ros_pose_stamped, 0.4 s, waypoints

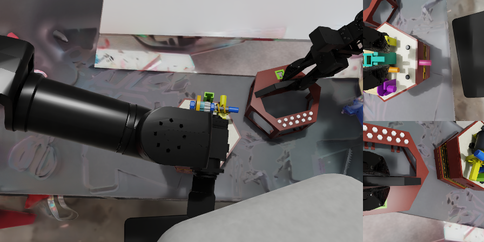R 508 -261 123, -10 49 -87, 98 21 0, 18. L 318 -4 193, 20 -3 -98, 17 99 0, 21. Camera 151 56 914, 31 -2 -95, -5 -100 0
right_pose: {position: {x: 0.5076, y: -0.2606, z: 0.1227}, orientation: {x: -0.608, y: -0.751, z: -0.165, w: 0.200}}
right_gripper: {position: 0.0180}
left_pose: {position: {x: 0.3178, y: -0.0037, z: 0.1931}, orientation: {x: 0.085, y: 0.991, z: -0.008, w: 0.100}}
left_gripper: {position: 0.0208}

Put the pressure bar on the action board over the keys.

right_pose: {position: {x: 0.5077, y: -0.2607, z: 0.1228}, orientation: {x: -0.608, y: -0.750, z: -0.165, w: 0.200}}
right_gripper: {position: 0.0000}
left_pose: {position: {x: 0.3226, y: -0.0046, z: 0.1932}, orientation: {x: 0.082, y: 0.991, z: -0.009, w: 0.106}}
left_gripper: {position: 0.0000}
